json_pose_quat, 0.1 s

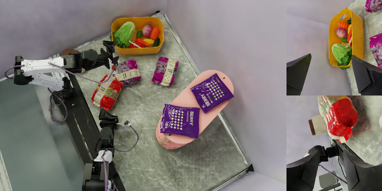R 152 70 90, 40 85 -33, -14 -30 -94, 48. L 352 281 293, 95 6 -30, -24 -50 -84, 84. Camera 220 -285 1372, 13 26 -96, 90 -45 0
{"right": {"position": [0.152, 0.070, 0.090], "rotation": [0.564, -0.797, 0.175, -0.127], "gripper": 0.048}, "left": {"position": [0.352, 0.281, 0.293], "rotation": [0.316, -0.708, 0.389, -0.498], "gripper": 0.084}}

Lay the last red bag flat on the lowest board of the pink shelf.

{"right": {"position": [0.117, 0.085, 0.063], "rotation": [0.572, -0.812, 0.090, -0.066]}, "left": {"position": [0.353, 0.281, 0.297], "rotation": [0.317, -0.706, 0.383, -0.504], "gripper": 0.085}}
